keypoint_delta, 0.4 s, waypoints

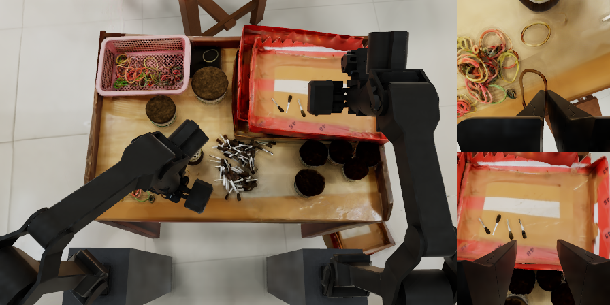R 248 675 330, -1 88 47, 100 0 1, 39. L -116 813 165, -1 100 -1, 91 0 -41, 2. Camera 882, 1 95 30, 100 -2 0

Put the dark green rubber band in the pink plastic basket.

R500500500496500500505500500 L459464636503498530510498525
